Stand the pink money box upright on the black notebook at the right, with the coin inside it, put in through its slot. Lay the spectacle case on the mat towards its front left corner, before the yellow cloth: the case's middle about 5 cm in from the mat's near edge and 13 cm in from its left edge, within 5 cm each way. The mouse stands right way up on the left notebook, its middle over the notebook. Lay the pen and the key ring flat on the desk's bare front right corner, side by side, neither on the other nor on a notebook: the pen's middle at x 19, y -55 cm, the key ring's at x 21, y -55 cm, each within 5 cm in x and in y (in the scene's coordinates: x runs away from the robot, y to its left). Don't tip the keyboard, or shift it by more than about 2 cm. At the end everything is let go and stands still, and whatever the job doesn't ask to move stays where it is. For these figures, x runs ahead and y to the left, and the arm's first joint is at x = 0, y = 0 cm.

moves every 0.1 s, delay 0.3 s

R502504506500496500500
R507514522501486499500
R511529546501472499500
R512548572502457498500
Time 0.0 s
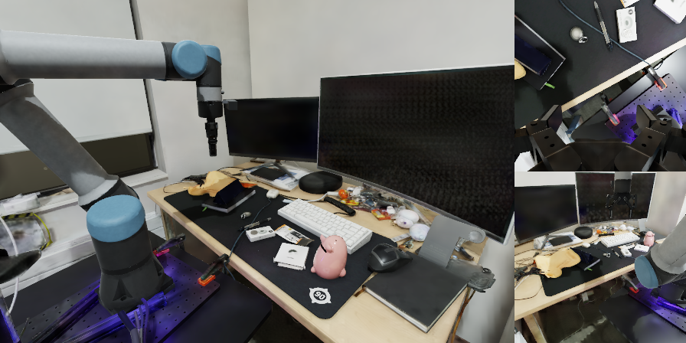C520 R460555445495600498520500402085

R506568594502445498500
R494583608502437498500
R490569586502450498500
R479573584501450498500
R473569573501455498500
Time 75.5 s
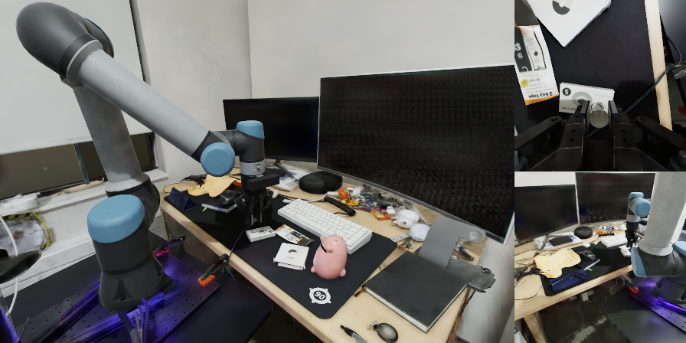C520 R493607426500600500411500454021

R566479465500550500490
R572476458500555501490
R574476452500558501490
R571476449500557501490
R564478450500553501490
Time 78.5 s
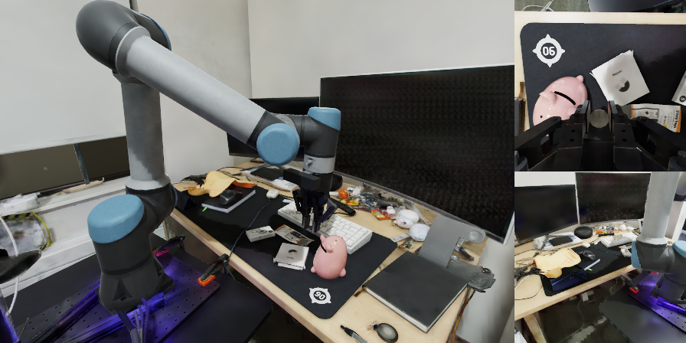C520 R530598393487599498446495584021

R496509478492533509490
R497506483493525507490
R498504489496516505490
R499502494497509503490
R500501497499505502490
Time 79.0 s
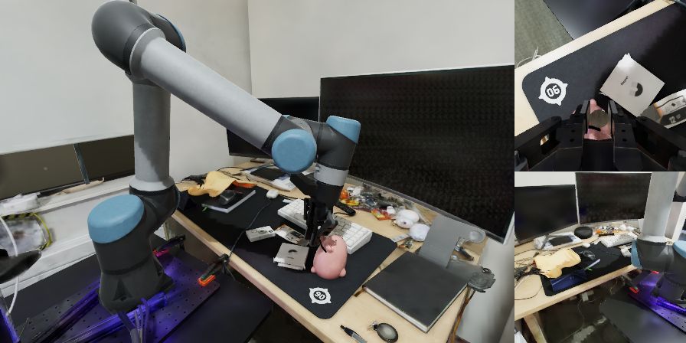C520 R528601387475597497480498598021

hold
hold
hold
hold
hold
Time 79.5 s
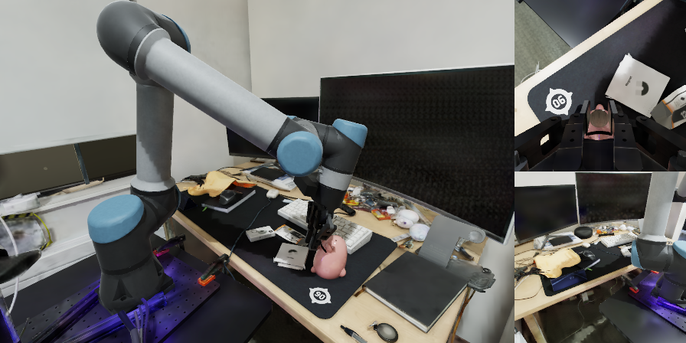C520 R528602385472596497489500599021

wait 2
R502501500500499498490
R504502501500499496490
R504502501500499496490
R504502501500500495490
R504502501501500494490
R504502501501500494490
R504502501501500494490
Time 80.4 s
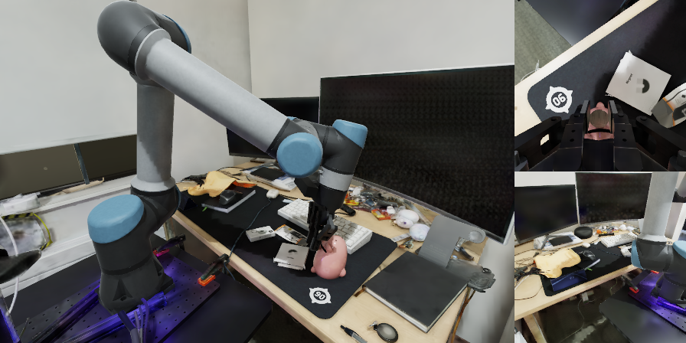C520 R529602385475597497489500599021

R504501501501500495490
R504501501500500495490
R504500500500500496490
R503500500500500496490
R503500500500500496490
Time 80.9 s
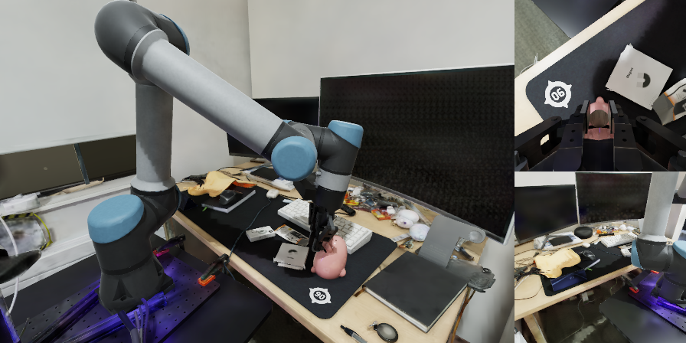C520 R531603385480598498489500599021

R503500501500500496490
R503500501501500495490
R503500501501500496490
R503500500501500496490
R503500500500500496490
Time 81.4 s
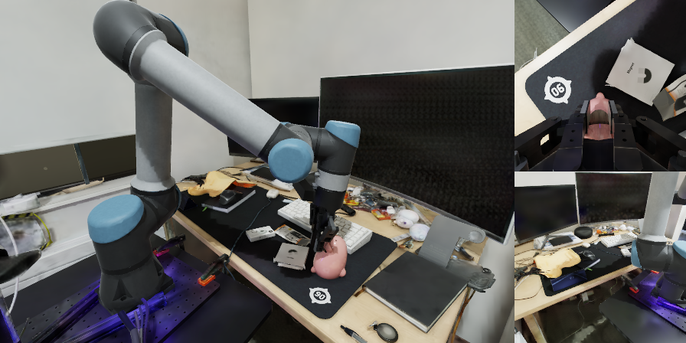C520 R532604385484599498489500599021

R503500500500499496490
R503500501500499496490
R503500501500499497490
hold
hold
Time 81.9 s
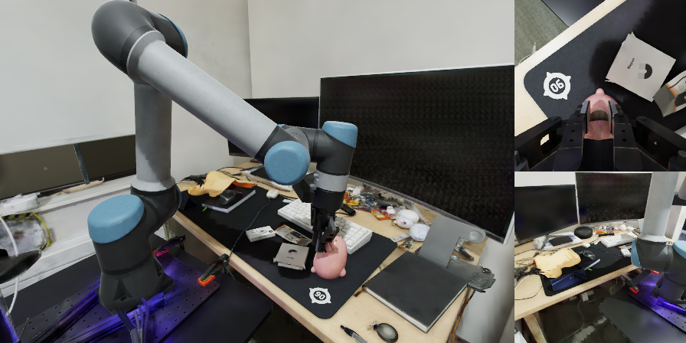C520 R533604385487599499489500599021

hold
hold
hold
R499499500500500499540
R499499500500500499540
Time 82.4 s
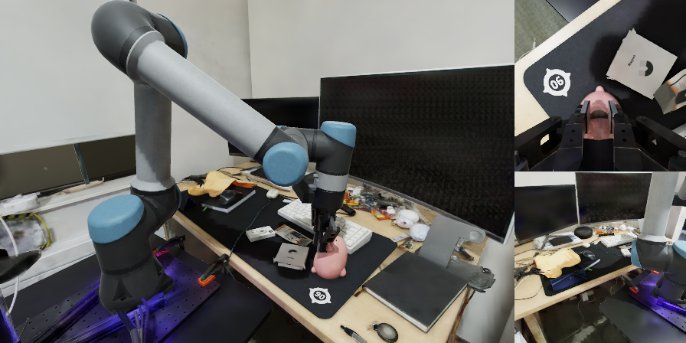C520 R534604386489599499488500599021

R498499500500500500540
R498500500500500500540
R497500499500500500540
R497500499500500500540
R496500499500501500527
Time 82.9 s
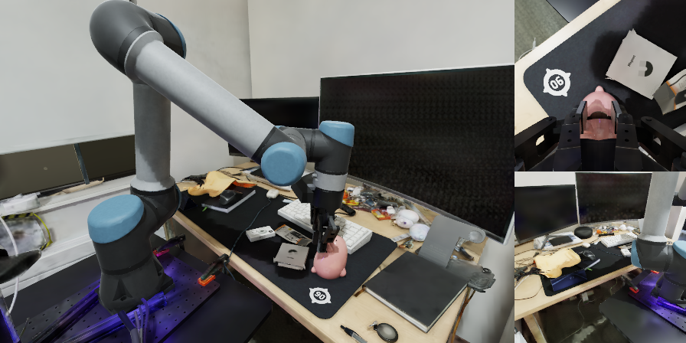C520 R533604386490599499488500599044

R497500499500501500524
R498500499500501500518
R499501499500500500505
hold
hold
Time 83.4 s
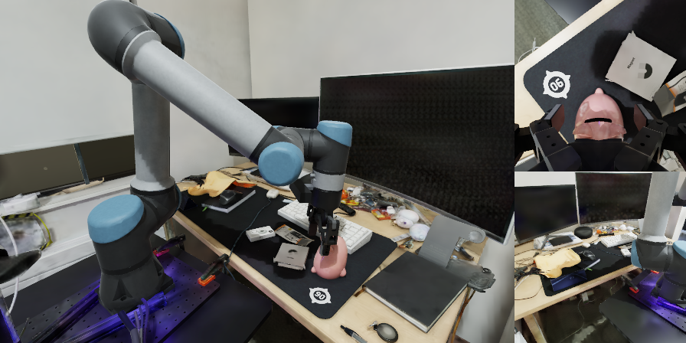C520 R532604386490599499488500599084

hold
R507506500500500499500
R522519502501499495500
R535531504502498491500
R538534505502498489500
R531528505501498491500
R520519504501499494500
R511511503500499497500
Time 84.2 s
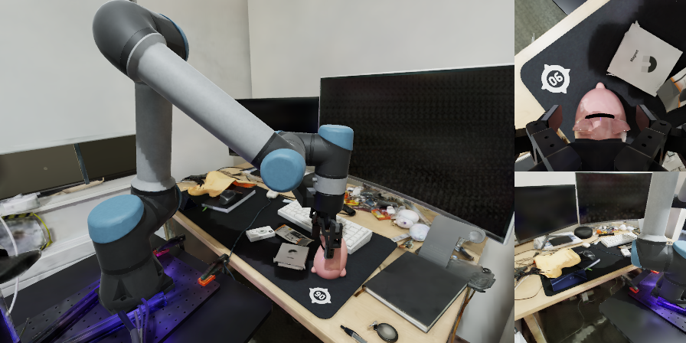C520 R539609386496600500488500599084

R505507503
R502504502
R500503502
R500502501
hold
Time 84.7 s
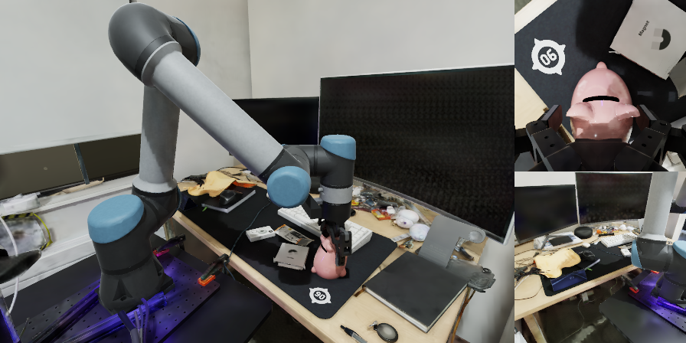C520 R542613386500600500487500599084

hold
hold
hold
hold
R500499500500500500460
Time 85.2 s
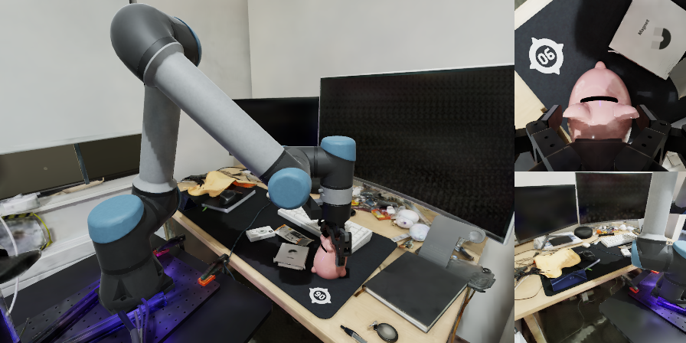C520 R542613387500600500486500599084

R500499500500500500460
R500499500500500500460
hold
R501499500500500500460
R500499500500500500460
R500499500500500500460
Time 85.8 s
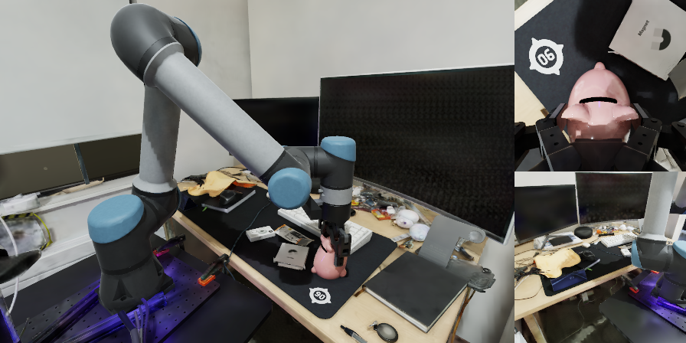C520 R542613387500600500486500599070

R501488500500500500460
R501466500
R501455500
R500460500
R500471500
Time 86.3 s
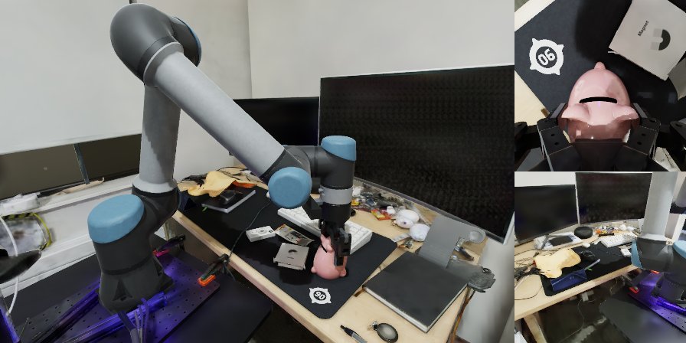C520 R542612387500600500486500599070

R500483500
R500491500
R500495500
R500497500
hold
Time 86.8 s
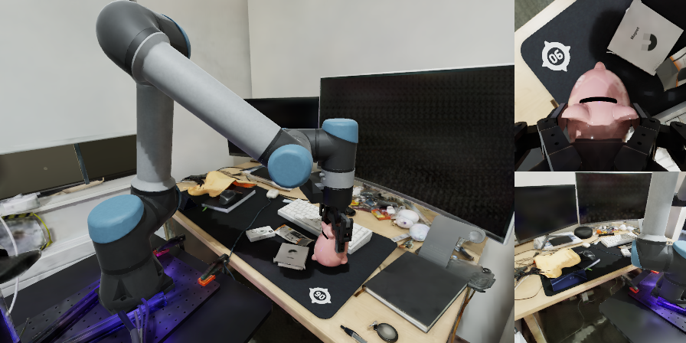C520 R542603387499600500486500599070

hold
hold
hold
hold
hold
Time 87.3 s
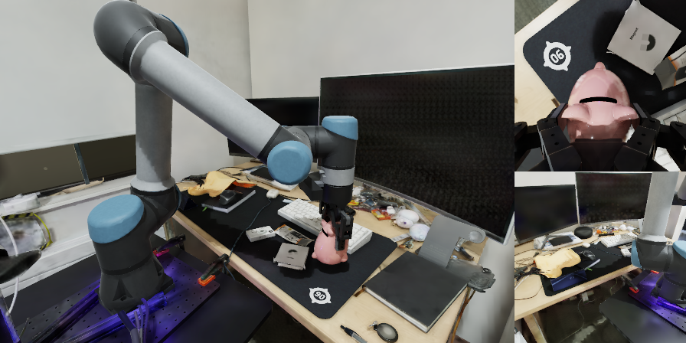C520 R543602386500600500486500599070

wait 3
R507501498
R525499492500502500490
R552497484500504500490
R580496474500506500490
R602498465500507500490
R614501459500508500490
R613505457500508500490
R601508460500508500490
R578509467500507500490
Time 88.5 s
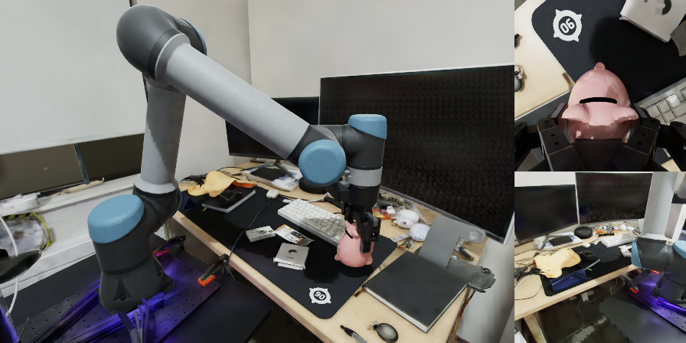C520 R566601379500600500492500600070

R552507477501505500490
R530505486501503501490
R515503492
R507502496
R503501498
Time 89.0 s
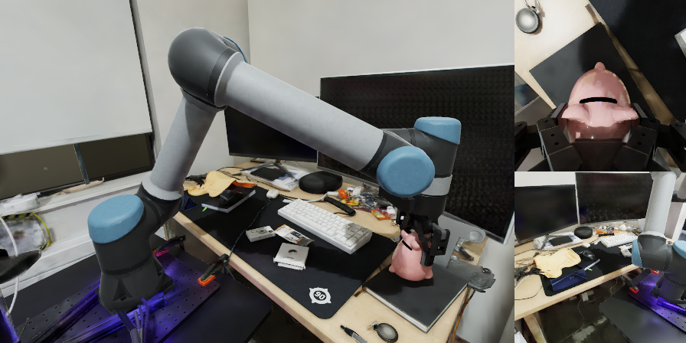C520 R588603370500600500497500600070

R502500498
R501500499
hold
hold
hold
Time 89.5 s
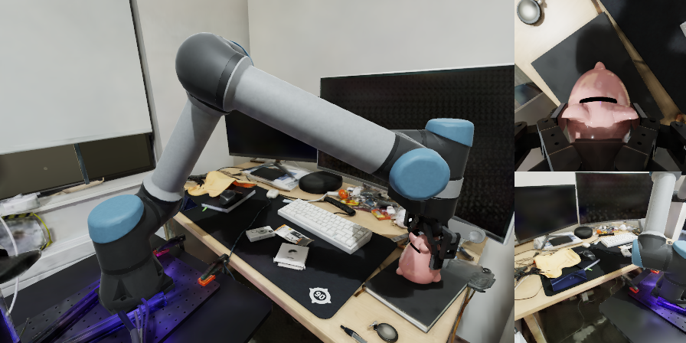C520 R590603369500600500498500600070

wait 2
R499507501
R497520503
R496527505
R497524505
R497518504
R498511503
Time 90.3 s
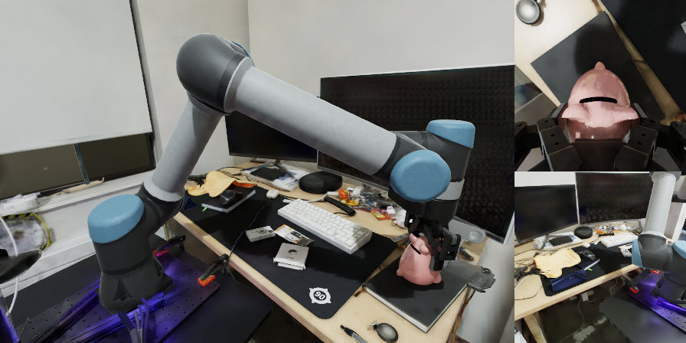C520 R589605369500600501498499600070

R499506502
R499504502
R499502502
R499502502
hold
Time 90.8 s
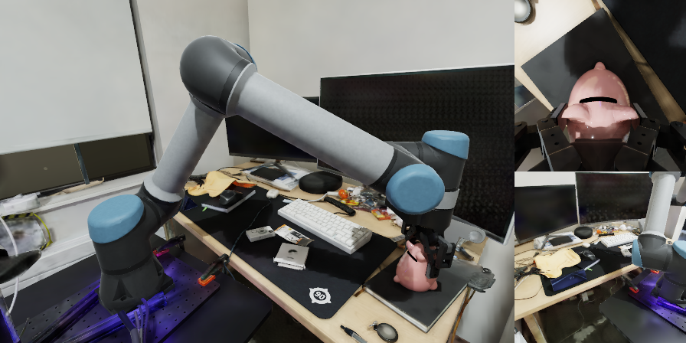C520 R589609370500600500498500600070

hold
hold
hold
R501499499499500500515
R501499499499500499515
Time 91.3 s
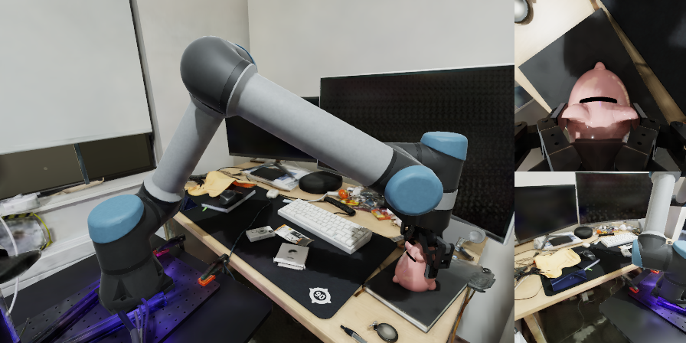C520 R589610370500600501498499600070

R501499499500500499515
R501499499500500499515
R500499500500500500513
hold
hold
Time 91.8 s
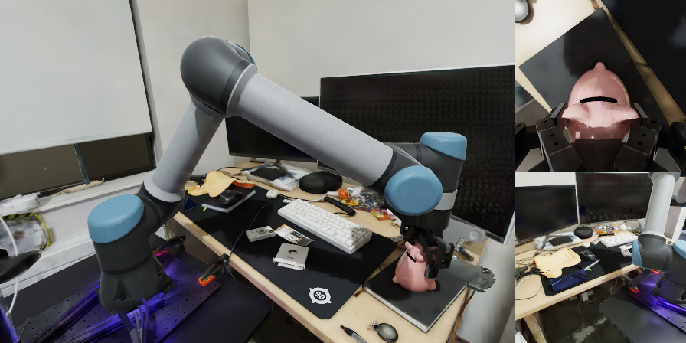C520 R589610370500600500498500600085

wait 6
R502482499
R503445499
R502408499
R499398500
R498417500
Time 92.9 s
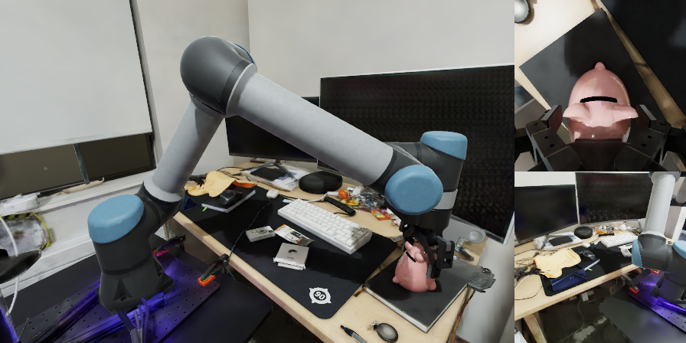C520 R589608370500600500498500600084

R497444500
R498469500
R499485500
R500493500
R500498500
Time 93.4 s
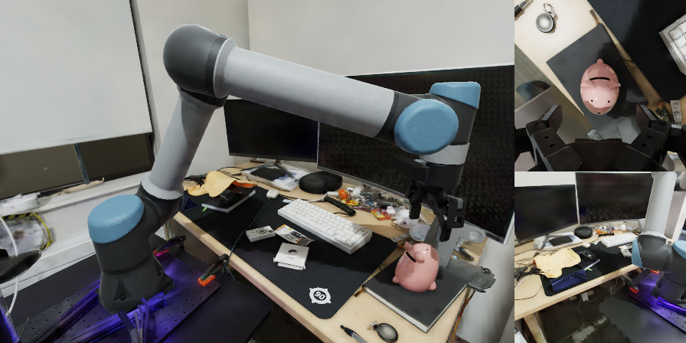C520 R589583370500600500498500600084

hold
R500502500
R500503500
R500503500
R500503500
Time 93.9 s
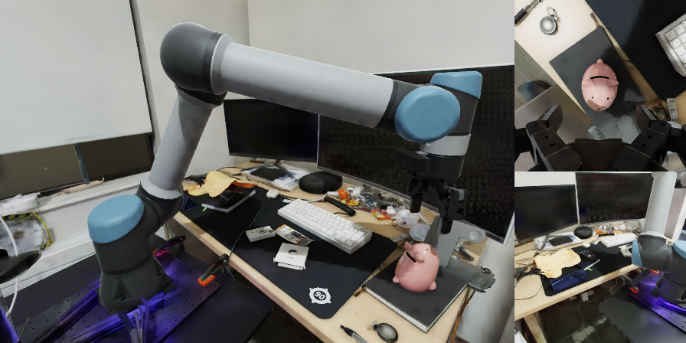C520 R589582370500600500498500600084

R500503500
R500502500
hold
hold
hold
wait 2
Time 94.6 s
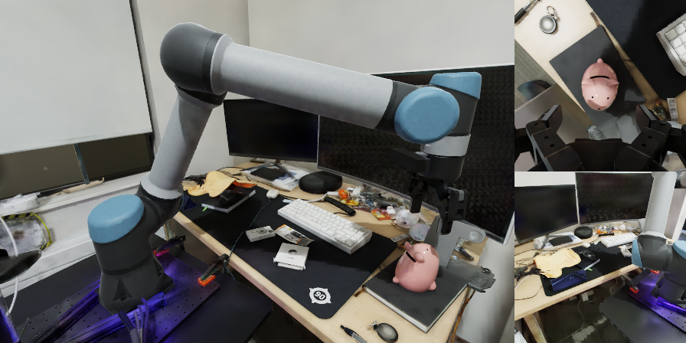C520 R589582370500600500498500600084

hold
hold
hold
hold
hold
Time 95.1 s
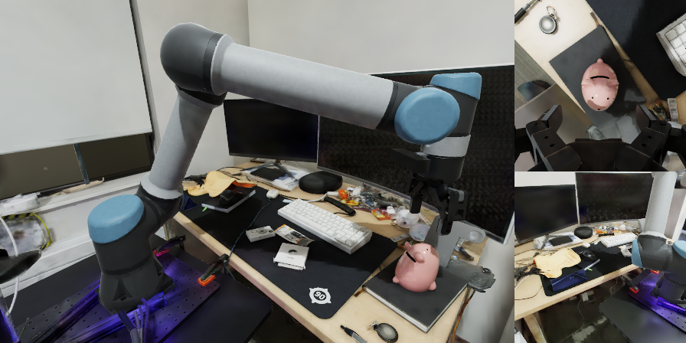C520 R589582370500600500498500600084

hold
hold
hold
hold
hold
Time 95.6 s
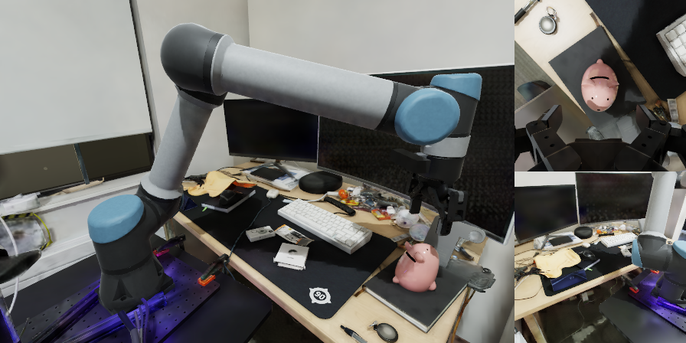C520 R589582370500600500498500600084

done
